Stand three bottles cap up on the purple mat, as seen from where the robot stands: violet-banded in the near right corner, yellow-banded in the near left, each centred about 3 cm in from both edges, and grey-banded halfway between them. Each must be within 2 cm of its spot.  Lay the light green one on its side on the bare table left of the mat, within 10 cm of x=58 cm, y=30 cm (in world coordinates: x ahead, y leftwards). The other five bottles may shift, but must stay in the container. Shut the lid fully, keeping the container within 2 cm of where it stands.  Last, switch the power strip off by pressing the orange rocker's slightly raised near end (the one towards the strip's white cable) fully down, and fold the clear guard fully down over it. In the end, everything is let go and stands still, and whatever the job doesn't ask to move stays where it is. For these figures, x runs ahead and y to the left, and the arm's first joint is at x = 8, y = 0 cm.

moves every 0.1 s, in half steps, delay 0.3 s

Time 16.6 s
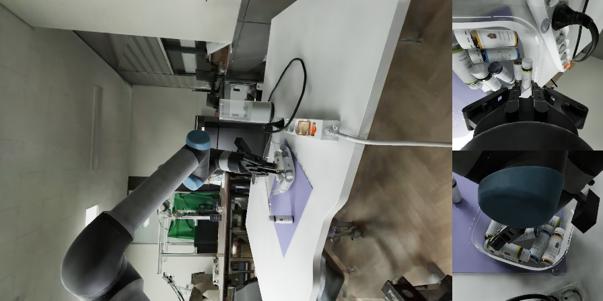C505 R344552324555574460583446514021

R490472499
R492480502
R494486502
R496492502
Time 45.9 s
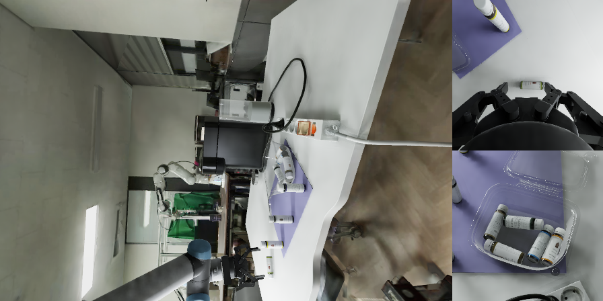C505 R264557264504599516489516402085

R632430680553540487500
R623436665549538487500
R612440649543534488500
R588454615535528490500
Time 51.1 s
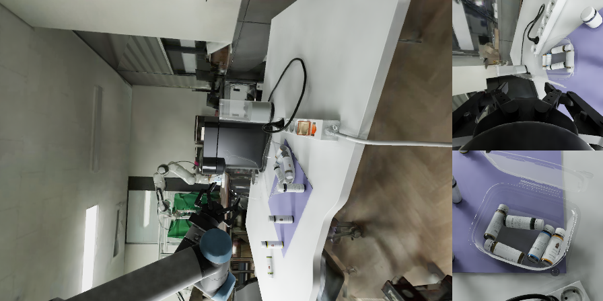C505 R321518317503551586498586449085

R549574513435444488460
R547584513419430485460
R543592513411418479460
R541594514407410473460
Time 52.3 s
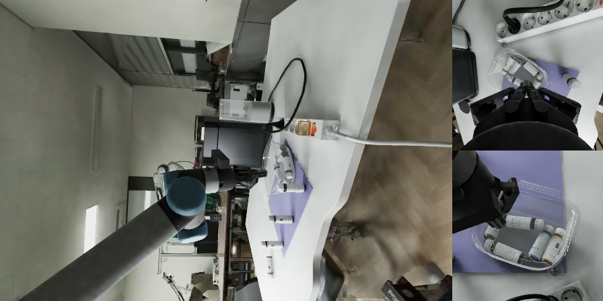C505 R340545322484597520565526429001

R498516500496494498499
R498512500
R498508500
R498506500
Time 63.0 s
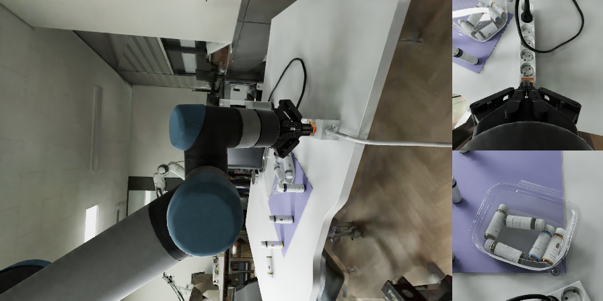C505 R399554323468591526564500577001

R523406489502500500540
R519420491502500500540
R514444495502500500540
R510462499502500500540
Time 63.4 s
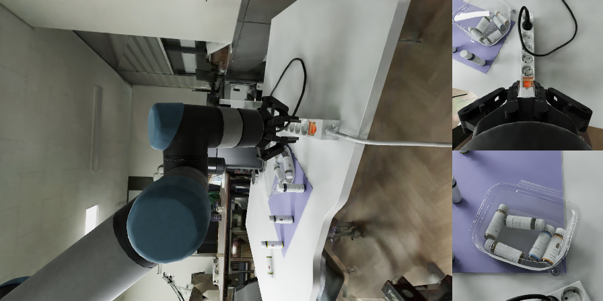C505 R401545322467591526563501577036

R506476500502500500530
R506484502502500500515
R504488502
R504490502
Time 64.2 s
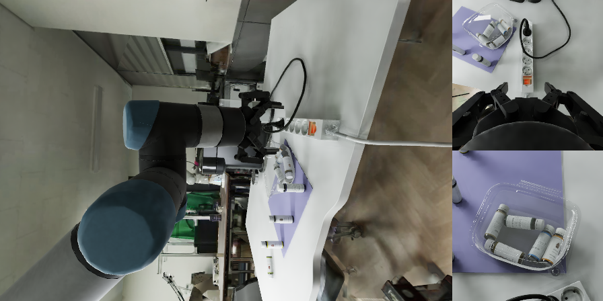C505 R403537321467591526563501577085

hold
hold
hold
hold
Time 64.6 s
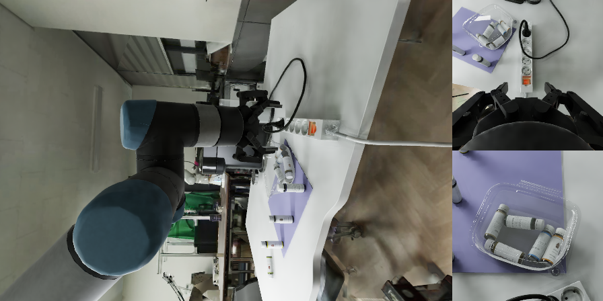C505 R403536321467591527563500577085

hold
hold
hold
hold
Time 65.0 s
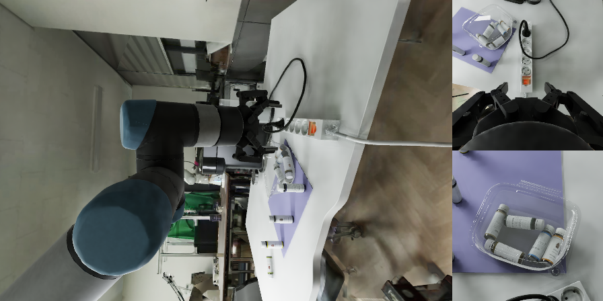C505 R403536321467591527563500577085

hold
hold
hold
hold
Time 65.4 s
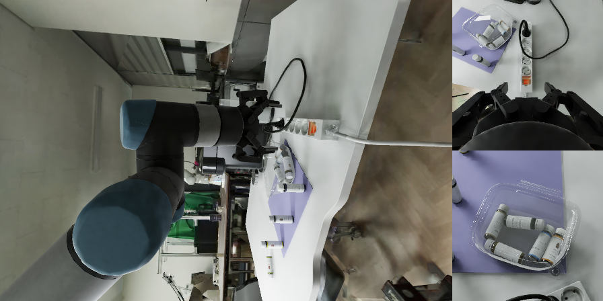C505 R403536321467591527563500577085

hold
hold
hold
hold
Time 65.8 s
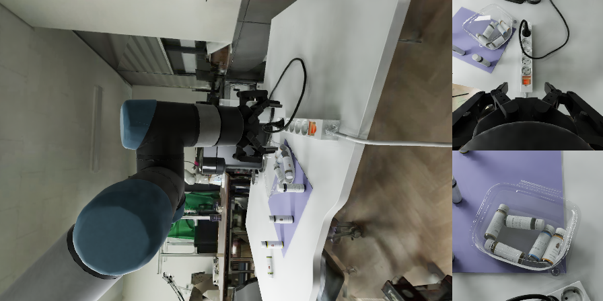C505 R403536321467591527563500577085

done
